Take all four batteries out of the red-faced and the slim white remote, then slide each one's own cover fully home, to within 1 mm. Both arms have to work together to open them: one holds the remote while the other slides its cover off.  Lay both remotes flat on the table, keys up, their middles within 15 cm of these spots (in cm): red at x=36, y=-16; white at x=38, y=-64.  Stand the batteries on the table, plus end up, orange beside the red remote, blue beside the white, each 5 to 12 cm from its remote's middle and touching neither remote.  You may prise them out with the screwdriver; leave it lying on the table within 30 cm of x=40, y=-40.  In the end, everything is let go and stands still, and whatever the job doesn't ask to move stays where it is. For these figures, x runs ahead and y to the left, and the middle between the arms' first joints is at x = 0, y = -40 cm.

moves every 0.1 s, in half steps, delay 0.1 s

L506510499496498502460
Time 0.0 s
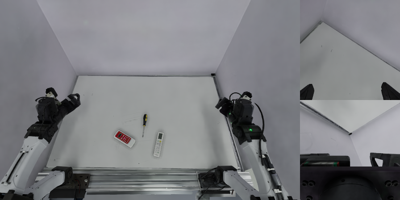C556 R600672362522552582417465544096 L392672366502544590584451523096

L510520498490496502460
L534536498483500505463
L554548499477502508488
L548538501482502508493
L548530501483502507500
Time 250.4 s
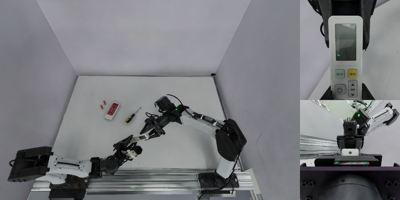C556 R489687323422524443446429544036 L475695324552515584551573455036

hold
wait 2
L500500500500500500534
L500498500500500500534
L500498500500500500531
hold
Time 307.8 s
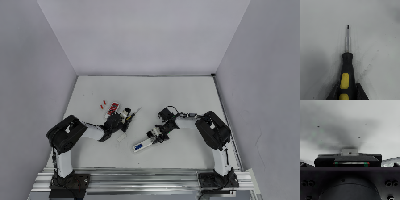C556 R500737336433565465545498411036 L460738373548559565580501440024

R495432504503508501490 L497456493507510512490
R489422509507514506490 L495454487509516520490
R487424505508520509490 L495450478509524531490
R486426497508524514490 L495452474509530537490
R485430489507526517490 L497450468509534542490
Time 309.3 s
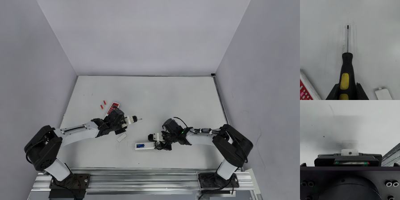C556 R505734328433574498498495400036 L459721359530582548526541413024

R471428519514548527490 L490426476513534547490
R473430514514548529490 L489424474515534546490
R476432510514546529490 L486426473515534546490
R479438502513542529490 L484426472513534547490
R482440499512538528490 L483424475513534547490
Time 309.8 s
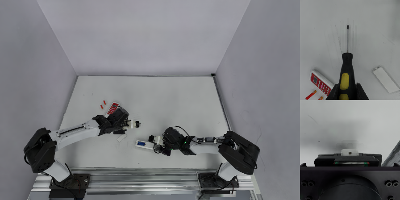C556 R507734325435574518473499404036 L460713354518587546495547412024

R482444494510534528490 L483424475513534547490
R482448493509530527490 L482428473513534547490
R478450500508532525490 L484432472513532547490
R475452508508536523490 L486434473513532547490
R474452522507544521490 L490436476514530544490
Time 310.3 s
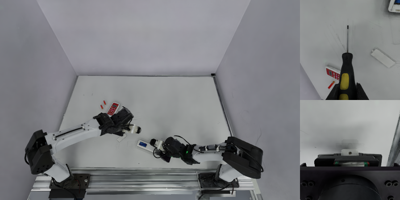C556 R508734321438573530458502409036 L461703349507587548467548419024

R475454533506550519490 L492442477512530543490
R460454534506548519490 L494448476511528541490
R446452536508544518490 L495448478511528541490
R434452533509536520490 L494452481511526537490
R431452527508526523490 L493456483512522532490
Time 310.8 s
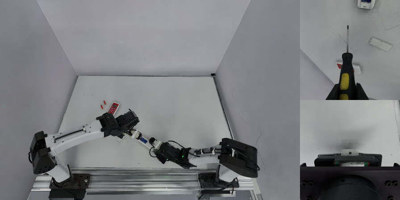C556 R505735323448572546438505422036 L465695344500586551444543429024

R440450523508520523490 L489464489509516527490
R447456518506514524490 L486468493509512522490
R450460515506508524490 L488470497508510518490
R451462512506506524490 L487472499509508516490
R454466509504504524490 L489474500507506512490
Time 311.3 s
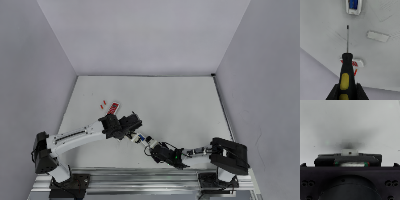C556 R500735325451570552431506428036 L465693342495585553435537434024

R457470507503502523490 L492476501508504509490
R460474504503500523490 L493478503508502508490
R464476502502498521490 L494478502507502506490
R466476502502498519490 L494478502507502506490
R470474500501498517490 L494480502506502504490
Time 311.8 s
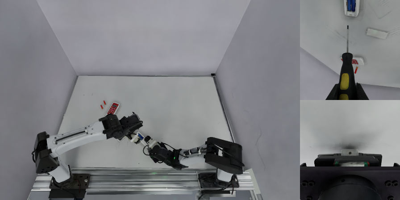C556 R498736326450567554430505429036 L464692342493584554433537435024

R473474498501498517490 L494486502
R475472498500496515490 L494492501
R475472498500496515490 L496494502
R477472497500496515490 L500496500
R477472497500496515490 L500496500
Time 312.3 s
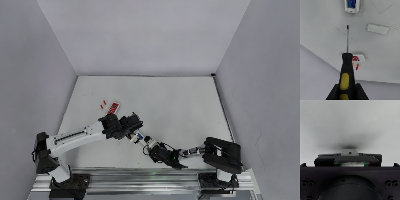C556 R498737327449567555430505429036 L464690342492583556431536437024

R477472497500496515490 L502496499
R478474499500498515490 L502496499
R480474500501498513490 L502496499
R483476501500500511490 L502496499
R488480503501500508490
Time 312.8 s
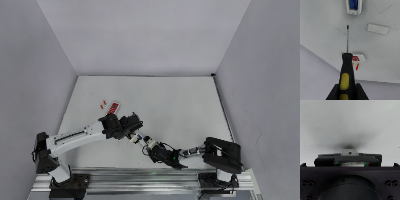C556 R496736326446565553431502428036 L464690342492583556431536437024

R493482503501500506490
R493484503
R494486502
R497490503
R499496503
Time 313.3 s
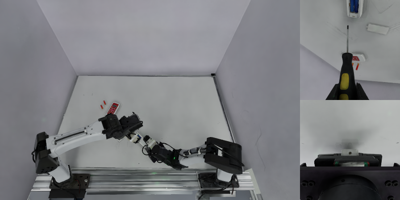C556 R495734326444564553431500428036 L464690342492583556431536437024

hold
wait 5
R501502502 L503502501
R501508502501502497490 L503508503499500503490
R503512501 L506514504497500503490
R504518500499502494490 L509526507497502508490
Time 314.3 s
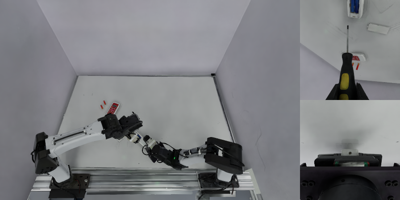C556 R495734326444564553431500428036 L464689342493582556432537437024

R505524502499502494490 L512540508494502511490
R507528501499502492490 L515550509491502515490
R507530501499502492490 L515554509492502517490
R507530501499502492490 L511548506493502514490
R507528501499502492490 L508542503492504512490
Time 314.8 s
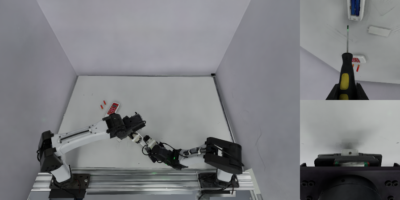C556 R495735326445564553431500428036 L466694343489583555430533436024

R507526501499502492490 L509538501494504511490
R507526501499502492490 L509536501494504511490
R507526501499502492490 L510538498494504511490
R507526501499502492490 L509538496494504511490
R507526501499502492490 L507534497494504511490
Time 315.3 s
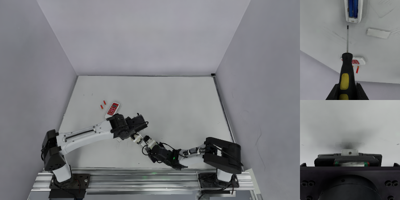C556 R495735326445565553431500428036 L467696343488583554429531436024

R507524501499502492490 L507532497495504509490
R507522501499502494490 L504528498495504509490
R507514501 L504526498495504509490
R506510499 L502526499495502509490
R506508499 L501526497495502509490
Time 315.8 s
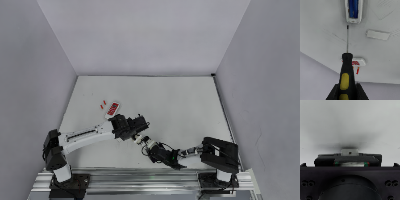C556 R495737326446566553430501428036 L468697343488584554428530437024

R508508499 L501522497495502509490
R508508499 L499514498496502506490
R508508499 L499506498
R507508497
R506508498
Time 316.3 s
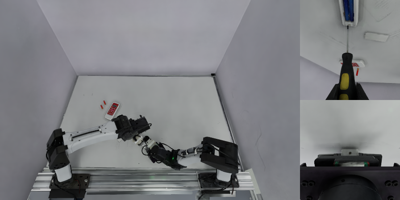C556 R495737326447565553430501428036 L468700343485584552427526437024

R507508497
R506506498
R506506498
R506506498 L496500500
R506506498
R506506498
R506506498
R506506498
R506506498
R506506498
R506506498
R506506498
R506506498
R506506498
R506506498
R506506498
R506506498 L497502497503500497490
R506506498 L494506496504500494490
R506506498 L491508495505500491490
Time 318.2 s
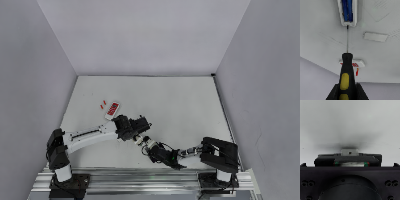C556 R495737326447565554430501429036 L468701342485584552427525437024

R506506498 L490506496507498491490
R506506498 L492498497509498485490
R504504498 L495496498511498485490
R504504498 L496496500510498487490
R504504498 L501494502509498490490
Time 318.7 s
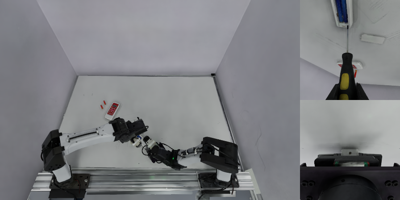C556 R496737326446565554430501429036 L465703341487584553427528437024

R502502499 L503494503508498492490
L501494502506498493490
L498494501507498495490
L498496501507498495490
L498494501505498496490
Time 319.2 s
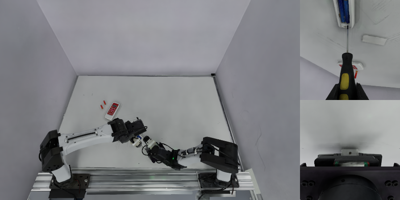C556 R496737326446565554430501429036 L465704341489584554428530438024

L501492502505498496490
L502492504
L501496502
hold
hold
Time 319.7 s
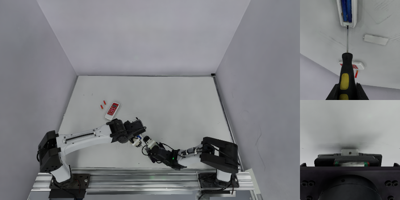C556 R496737326446565554430501429036 L466702342490583555429533438024

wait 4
L501504497
L503504497499502503490
L502506495
L504506494
L503508497
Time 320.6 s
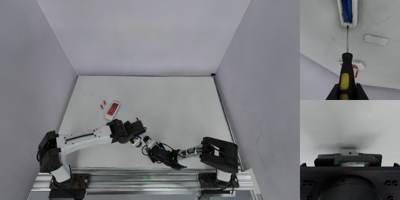C556 R496737326446565554430501429036 L466702341490583556429533438024

L501508497
L500508500
L500508500
L500508500
L500508500
L500508500
L500508500
L500508500
L500506500
L500506500
L500504500
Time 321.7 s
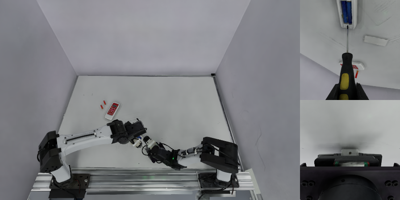C556 R496737326447565554430501429036 L466703341490583555428533438024

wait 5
L499498498
L499496498
L499496498500502500490
L499496498
L499494498
L499494498
L499494498
L499494498
L499494498
L500494500
L500494500
L500494500
L500494500
L500496500
L500496500
hold
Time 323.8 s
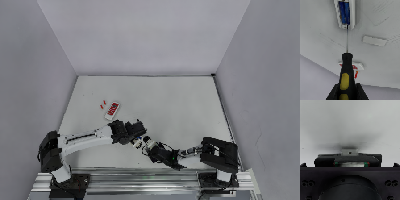C556 R496737326447565554430501429036 L466703340490583555428532438024

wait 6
L500504500
L500506500
L500508500499500503490
L500510500
L500514500
L500516500497500503490
L502518499
L502518499
L502518499
L502518499
L503518501
L503518501
L503518501
L502518499
L502514499
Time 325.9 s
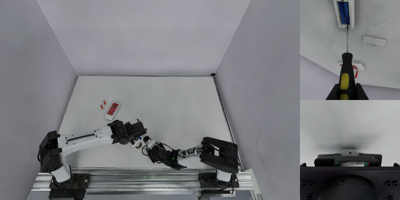C556 R496737326447565554430502429036 L466704340489583555427531439024

L500506500
L500500500
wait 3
L502500499
L503500497
L505500496500502500490
L507500495
L508500492
L509500492
L508500492
L508500492
L508500492
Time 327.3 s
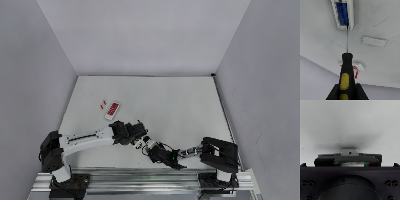C556 R496737326447565554430501429036 L466704340489582556427531439024

L508500492
L508500492
L506500493
L507500495
L505498496
L505498496
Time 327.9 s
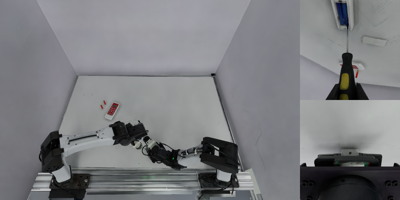C556 R496737326447565554430502429036 L467704340488582556426531440024

L503498497
L503498497
L503498497
L503498497
L503498497
L503498497
L503498497
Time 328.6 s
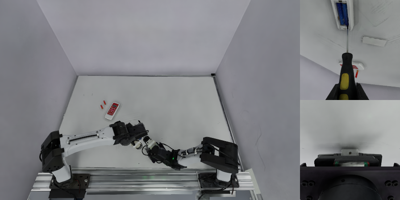C556 R496737326447565554430502429036 L467704340488582556427531439024

L503498497
hold
L504498498
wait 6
L504498498499502498490
L502496499
L501496497
L501494497500502496490
L501492497
L501490497
L499490498
L499488498
L499486498502502495490
L499486498502502495490
L498484496501502493490
L497482497501502493490
L497482497503502492490
L497484497502502495490
L496488500
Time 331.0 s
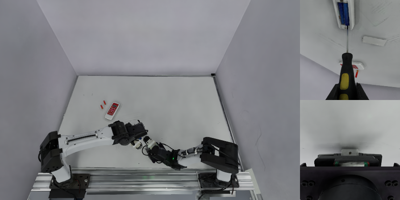C556 R496737326447565554430502429036 L467703340490582556427532439024

L494492501
L493492503501500497490
L491492504
L489492505
L488490507503498497490
L486490508
L484486509502498495490
L482482508504498494490
L480476509506498493490
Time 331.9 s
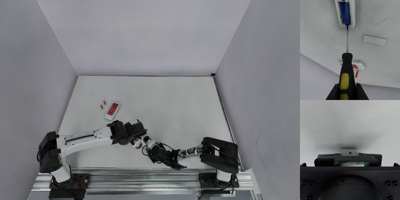C556 R496737326447565554430502429036 L466701340491583556428533439024

L479476507506498493490
L478484509506496498490
L479494511506496499490
L478500514506496504490
L476500515506496504490
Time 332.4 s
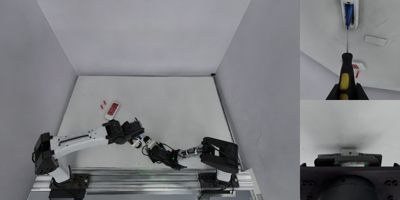C556 R496737326447565554430502429036 L467698339495583555430536439024

L476500515507496506490
L476500515507496506490
L479500513507496506490
L483498512506498504490
L489496511508498503490
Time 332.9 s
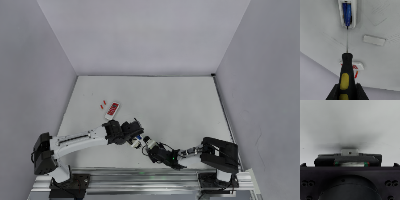C556 R496737326447565554430502429036 L465700339495584555429535439024

L489492511507498501490
L493490509507498501490
L493490509507498501490
L495492509505498502490
L496496506
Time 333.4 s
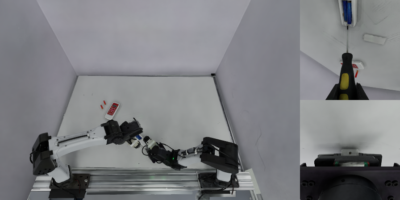C556 R496737326447565554430502429036 L465699339495583556430537439024

L497498503
hold
hold
hold
hold
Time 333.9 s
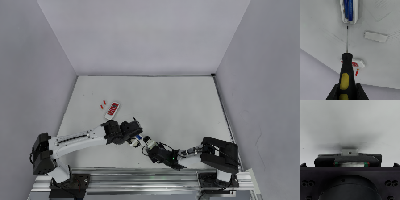C556 R496737326447565554430502429036 L464698340494582557430537439024

L499498498499498498490
L499496498498496496490
L498494496497488493490
L497490493495480487490
L496488491490468482490
L497486488487458475490
L499488487486452471490
L498500481481448471490
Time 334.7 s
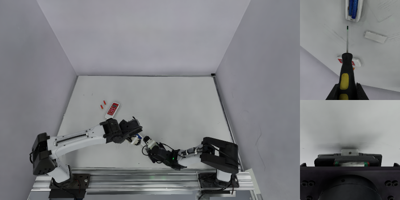C556 R496737326447565554430502429036 L463695340493583555443542429024

L500506478478448474490
L501510478478446474490
L503514477476446475490
L502514475476444475490
L505514476476444475490
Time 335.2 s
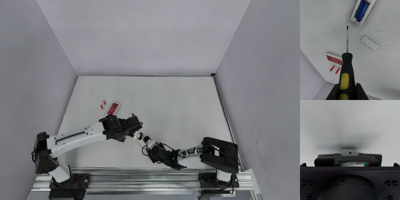C556 R496737326447565554430502429036 L462694339491588547473543414024

L508512477476444475490
L510514478477444477490
L512514477475442478490
L514514477475442478490
L514514477475442478490
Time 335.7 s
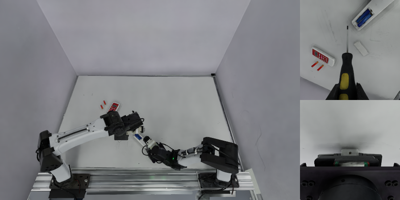C556 R496737326447565554430502429036 L462694337491592537506538408024

L514514477475442478490
L516514476475442478490
L518514477474442479490
L521514478474442479490
L522514480472442481490
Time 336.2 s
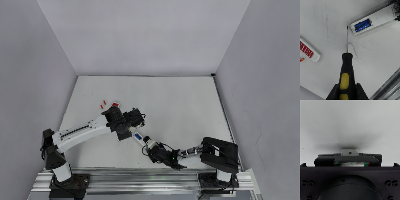C556 R496737326447565554430502429036 L463694336493596527538527412024

L524514479472442481490
L524514479472442481490
L524514479472442481490
L523512482471442482490
L525510483471442482490
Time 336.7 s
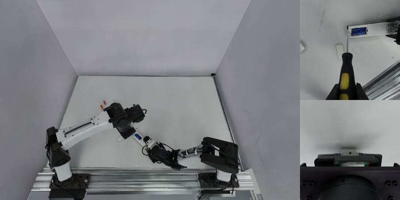C556 R496737326447565554430502429036 L465695335498599516566513426024

L526510485471442482490
L525510483469442483490
L525508483469442483490
L528506484469442483490
L528506484468442486490
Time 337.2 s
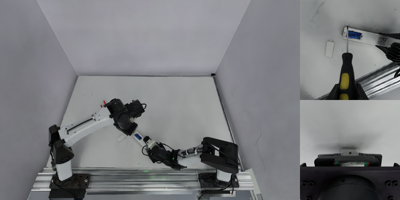C556 R496737326447565554430502429036 L467695335505600506587499450024

L530506483468442486490
L530506483466442486490
L528506484466442486490
L531502487464442487490
L531502487463442485490
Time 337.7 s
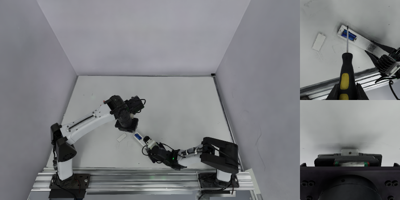C556 R496737326447565554430502429036 L470694334512599497597487481024

L534502488463442485490
L533502486462442488490
L538502488462442488490
L544500490462442488490
L544502490462442488490
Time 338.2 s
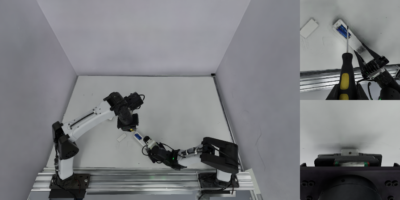C556 R496737326447565554430502429036 L474694334521597489597481515024

L544500490462442488490
L545498494462444488490
L548498495461444486490
L549498499462448488490
L549500497462450488490
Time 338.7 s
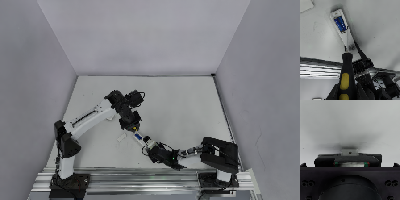C556 R496737326447565554430502429036 L478693334530594483586482547024

L547502497463454490490
L544504496464458492490
L539508499468464492490
L535510500471470493490
L526516500474478496490
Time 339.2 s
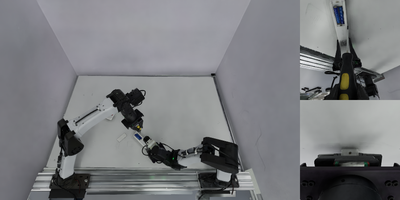C556 R496737326447565554430502429036 L483693334536591479573487567024

L522522500477484497490
L519520498480490498490
L516518497483492496490
L516518496483494496490
L516516496483496496490
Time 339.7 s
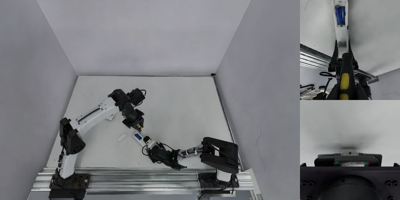C556 R496737326447565554430502429036 L483696336536591478569490572024

L514522496484496498490
L512526497482496499490
L511522495482496499490
L513518495484496498490
L514514492486496497490
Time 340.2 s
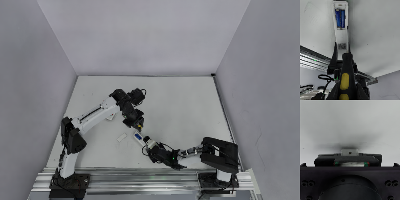C556 R496737326447565554430502429036 L483698337535591477568493573024

L515510489485498496490
L515510489485498496490
L514510487485498496490
L514510487485498496490
L513508490488498497490
L510504493490498498490
